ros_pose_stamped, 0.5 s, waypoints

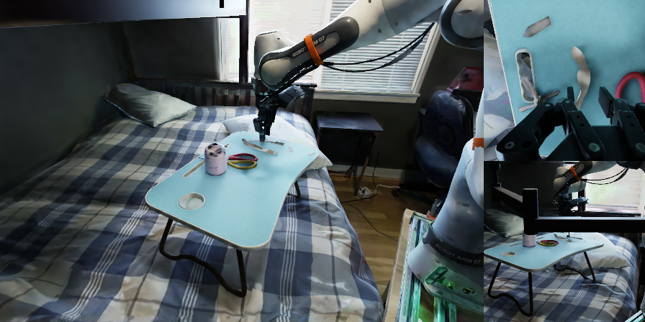R 612 -12 336, 3 -8 -100, -14 99 -8, 37. Camera 144 684 734, 55 -65 -52, -77 -64 0
pose: {position: {x: 0.6124, y: -0.0116, z: 0.3357}, orientation: {x: -0.070, y: 0.997, z: -0.040, w: 0.011}}
gripper: {position: 0.0371}

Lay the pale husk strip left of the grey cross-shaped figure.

pose: {position: {x: 0.5834, y: -0.0099, z: 0.4210}, orientation: {x: -0.073, y: 0.997, z: -0.036, w: 0.002}}
gripper: {position: 0.0663}
